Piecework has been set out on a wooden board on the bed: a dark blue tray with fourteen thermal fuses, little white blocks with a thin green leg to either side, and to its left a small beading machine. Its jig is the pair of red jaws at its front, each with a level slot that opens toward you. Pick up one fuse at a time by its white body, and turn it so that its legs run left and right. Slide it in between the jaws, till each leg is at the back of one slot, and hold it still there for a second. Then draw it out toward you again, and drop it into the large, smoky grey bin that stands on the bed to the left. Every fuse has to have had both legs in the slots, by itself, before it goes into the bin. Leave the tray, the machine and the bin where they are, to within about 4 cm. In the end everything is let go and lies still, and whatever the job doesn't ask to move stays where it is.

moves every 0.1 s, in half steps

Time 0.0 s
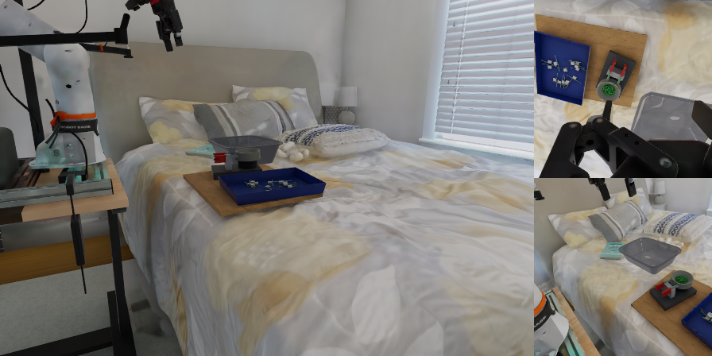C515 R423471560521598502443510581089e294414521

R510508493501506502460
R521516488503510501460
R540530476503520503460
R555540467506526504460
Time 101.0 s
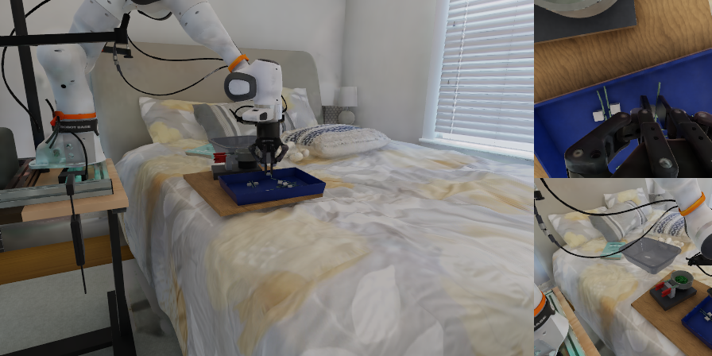C515 R500567532501600505600499506015e408429547

R414432499495492498490
R397452500493492499490
R388466500490492498490
R390472499489490496490
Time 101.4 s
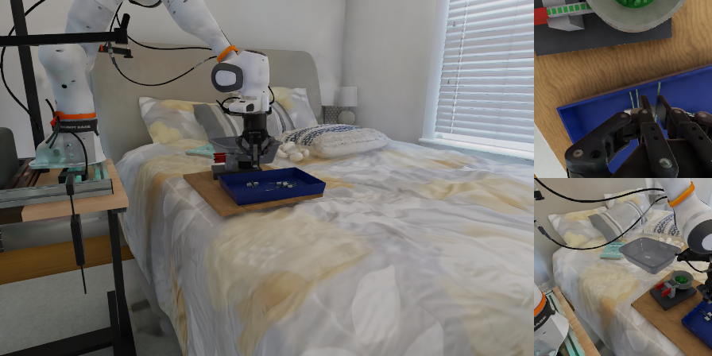C515 R487562534499600506600500509015e400420547

R392474498490490493490
R394474497492490492490
R394472497492490492490
R395472496492490492490
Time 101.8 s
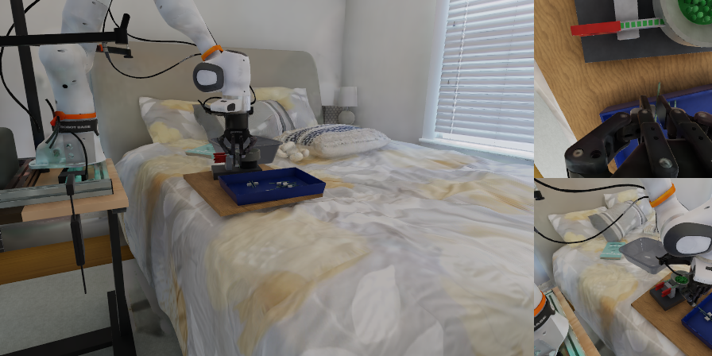C515 R472562536498600505599501513015e393413547

R396470498491490491490
R397470500491490491490
R400470503494490492490
R402470511494490492490
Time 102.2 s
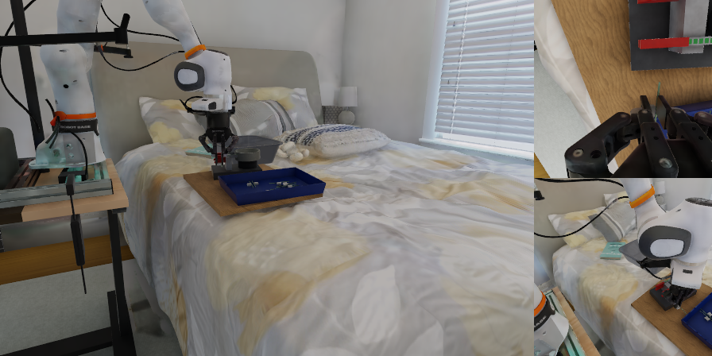C515 R457561537498600504599501517015e385408546

R404472516494490492490
R410472520495490489490
R430478544496492491490
R450482564496494491490
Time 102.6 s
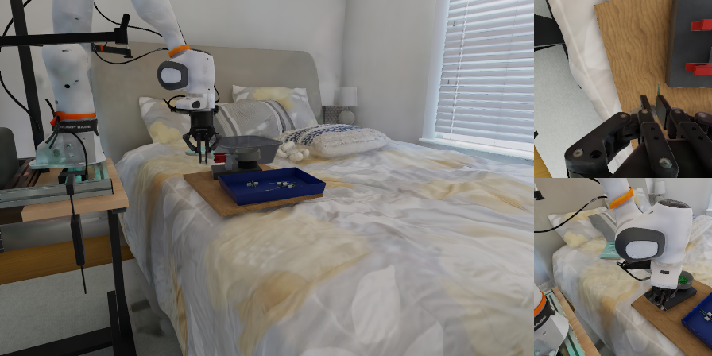C515 R444561541498600503598502522015e378404546

R469486573496496491490
R485486559497498488490
R499488553498500490490
R511490543498500490490
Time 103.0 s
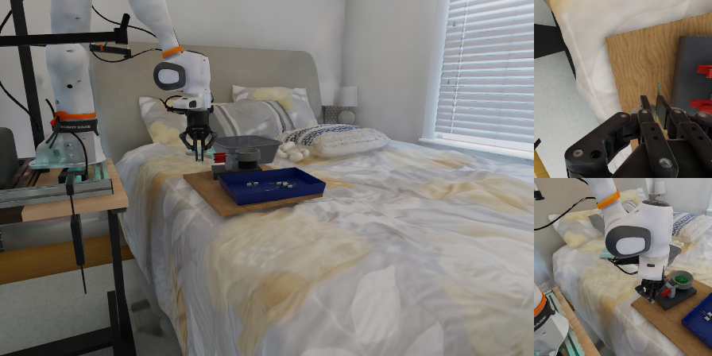C515 R440561550498600502597501524015e375403549

R517488538498502490490
R519490533498502490490
R527490525498502490490
R531492517498502490490
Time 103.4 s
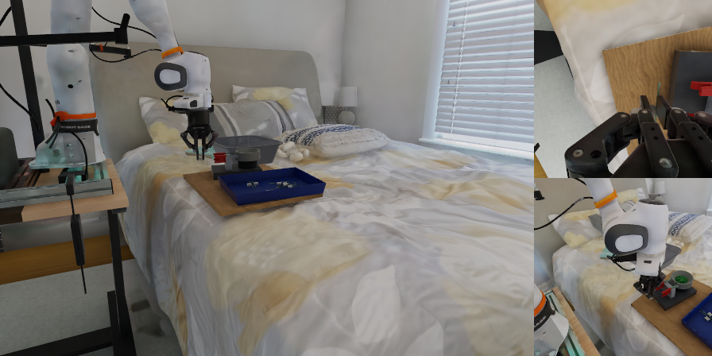C515 R440561555499600503597501524015e375403550

R538492512499502492490
R541494508497502493490
R537496505497502493490
R530498504498502495490
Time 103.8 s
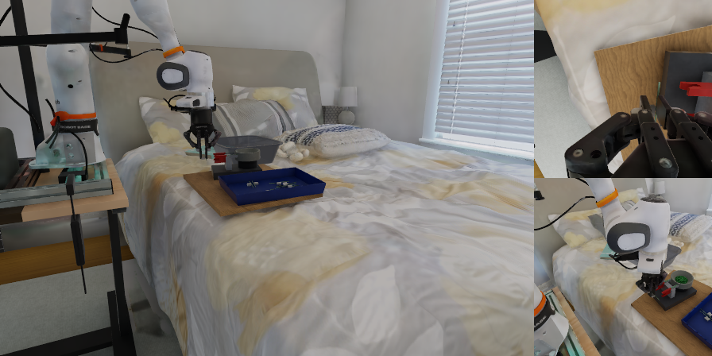C515 R443560555500600503597499525015e376403550

R524498505498502495490
R520498504498502495490
R520496504498502495490
R522498505498502495490
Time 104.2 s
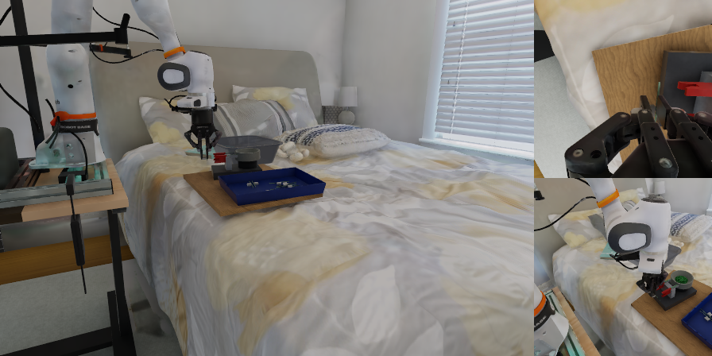C515 R444560556500600503597499524015e376403550

R522500505498502495490
R520502504
R514504502
R512504503
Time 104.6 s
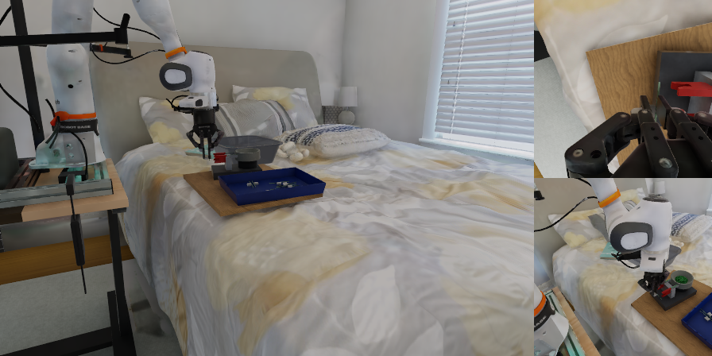C515 R445560556501600502597499524015e377404551

R510502502
R510502502
R509500500
R509500500
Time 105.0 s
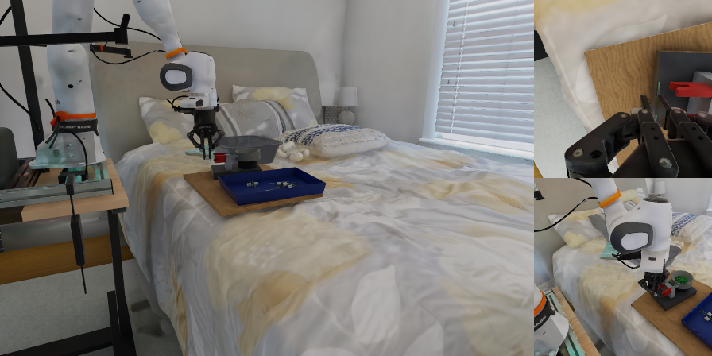C515 R446561556501600502597498523015e377404551

R507500501
hold
hold
hold
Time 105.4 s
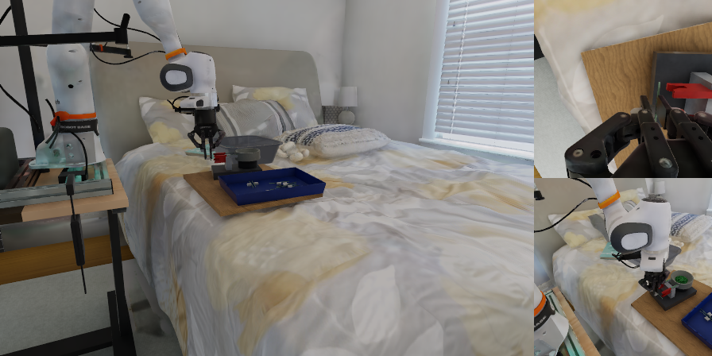C515 R446561557502600502597497524015e378404552

hold
hold
hold
hold
hold
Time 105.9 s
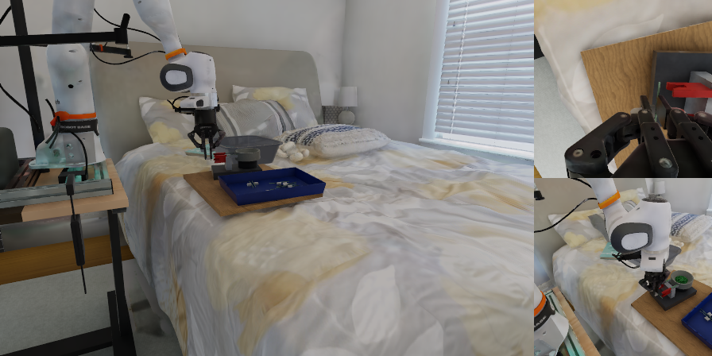C515 R447561557502600502597497523015e378404552

hold
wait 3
R505500502
R511500504
R512500503
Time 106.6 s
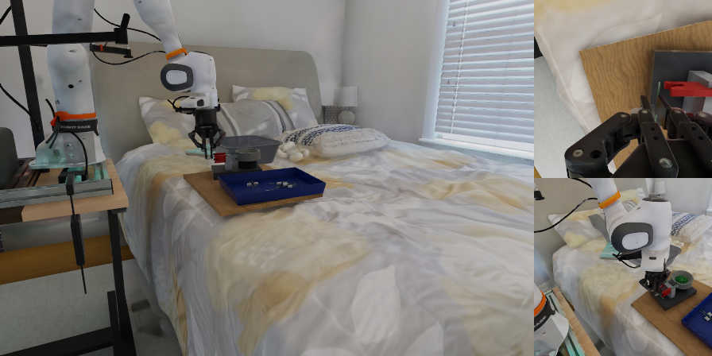C515 R447561557503600501597497524015e378404552

R513500505
R508502503
R503502503
hold
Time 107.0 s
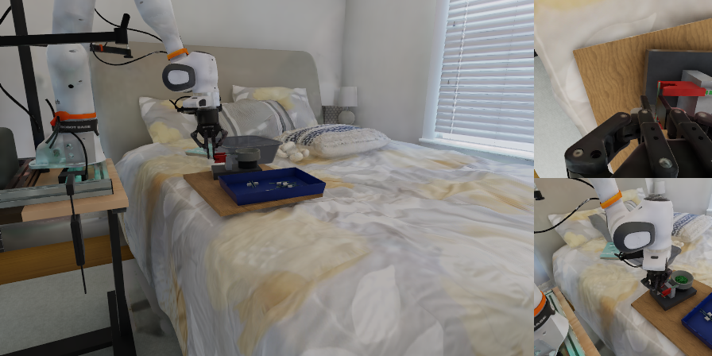C515 R449561557504600501597496524015e378404552

hold
hold
hold
R502500504
R508500503
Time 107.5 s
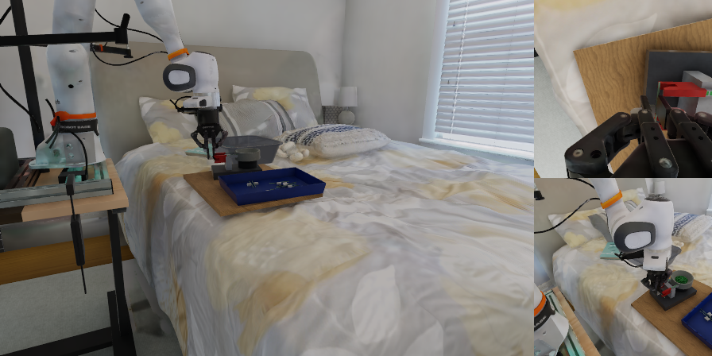C515 R449561557503600501597497524015e379405552

R515500504
R517500503
R520502504
R517502503
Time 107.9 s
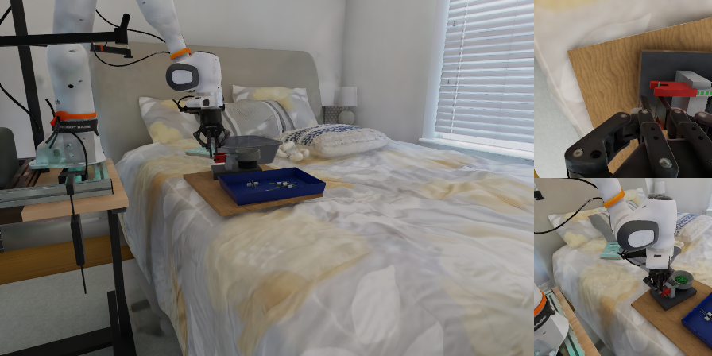C515 R452560558503600501597497524015e380405553

R514502502
R511502504
R505502502
hold
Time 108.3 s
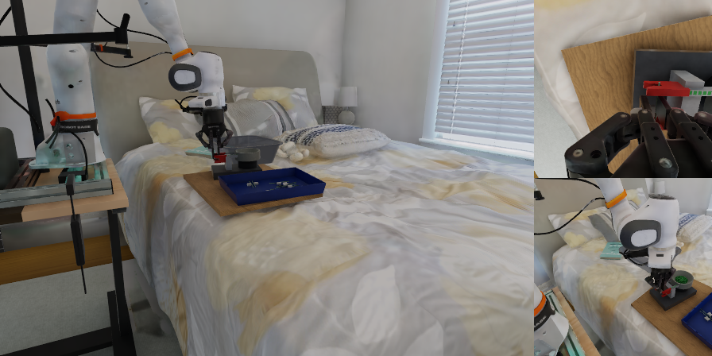C515 R453561558503600501597497524015e381406553

hold
hold
hold
hold
hold
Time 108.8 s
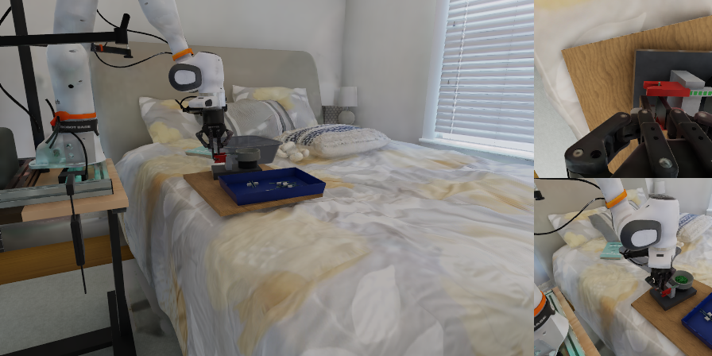C515 R453561558502600501597497524015e381406553

hold
hold
hold
hold
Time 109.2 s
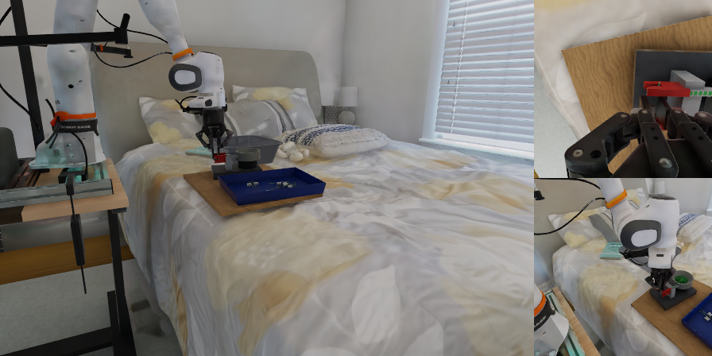C515 R453561558502600501597497524015e381406553

hold
hold
hold
hold
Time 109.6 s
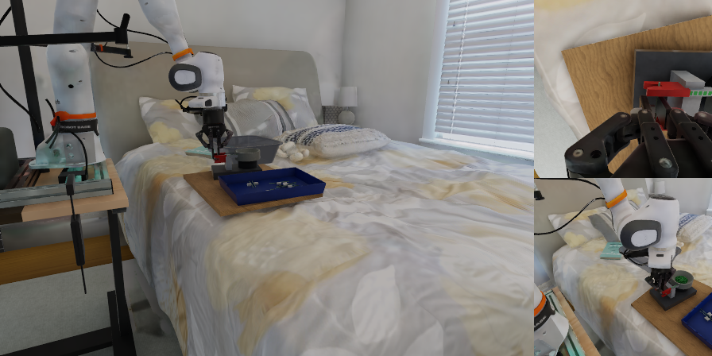C515 R453561558502600501597497523015e381406553

R488500499
R478502495
R458502490
R441502487
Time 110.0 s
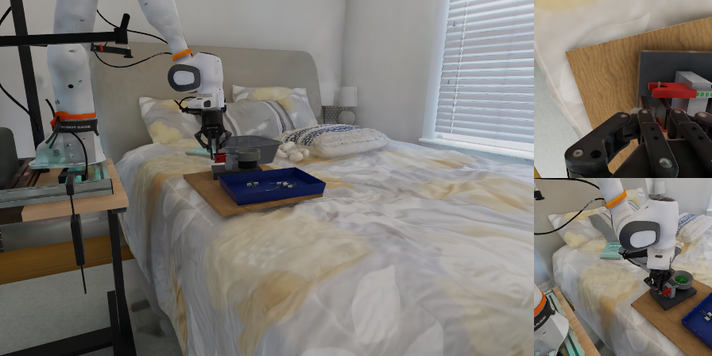C515 R451562558501600501597498523015e380406553

R423492484
R404486481
R414456490
R430426501
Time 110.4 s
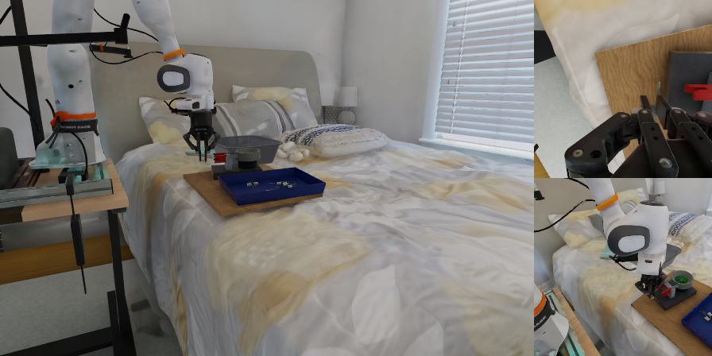C515 R441562555499600501597500523015e376403551

R460406524502492495490
R477400546503488497490
R497422567503484497490
R513446578501482497490
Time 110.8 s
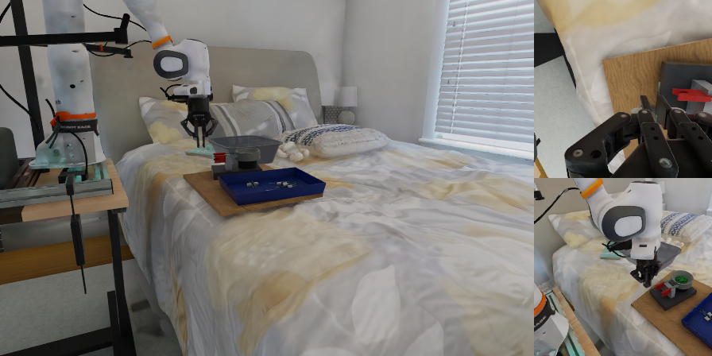C515 R440550562501600502596499527015e365399546

R523470582499482498490
R534486586497482499490
R539496588497482499490
R543504586496484502490
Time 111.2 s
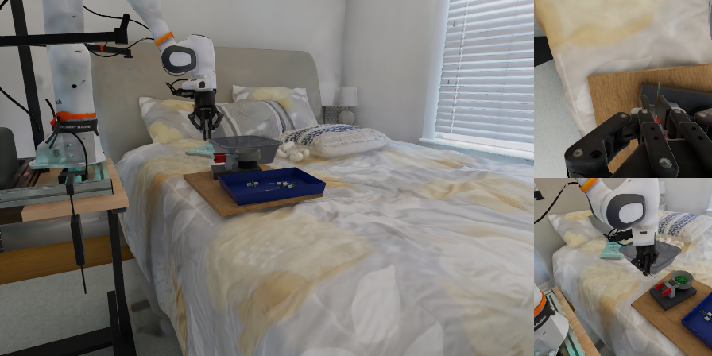C515 R444546574502600502593497536015e365399549

R545508587496484502490
R548510588496484502490
R550510587496484502490
R550508587496484502490
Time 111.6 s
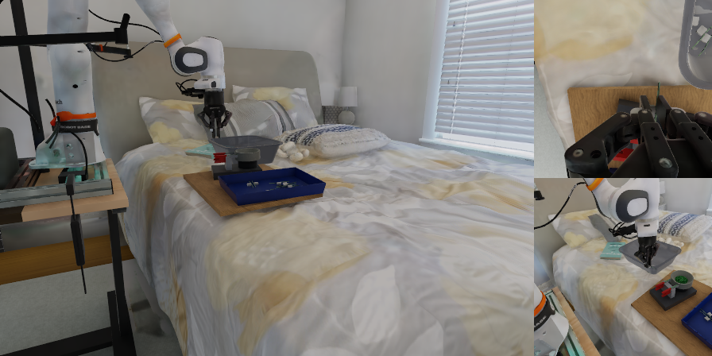C515 R451546586501600501590498543015e370401555

R551508589498482501490
R550508587498482501490
R550510587498482501490
R550512587498480501490
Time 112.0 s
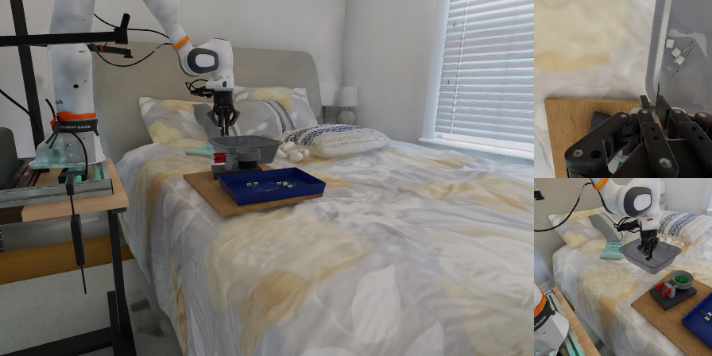C515 R457546599501600501587498549015e375405561

R550514587498480501490
R549518585496480502490
R551522585496480502490
R549524581498482501514
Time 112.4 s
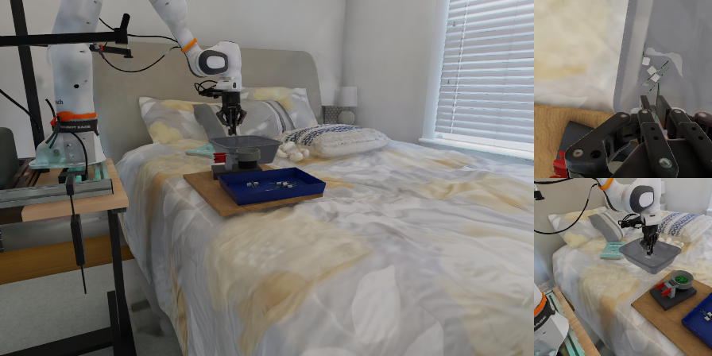C515 R464547612501600501583499556015e381410567

R547526575498484501514
R539516539498484501514
R532506503498484501500
R530494465498482501500
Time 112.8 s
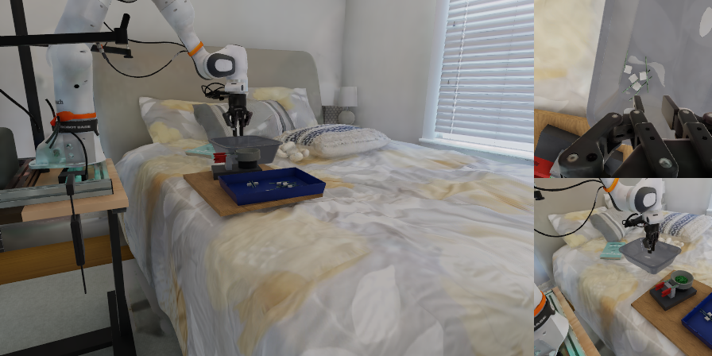C515 R469549618500600501579500562029e385414571

R531484436500480500500
R534482415500478500500
R533482402500476500500
R528482402500476500500
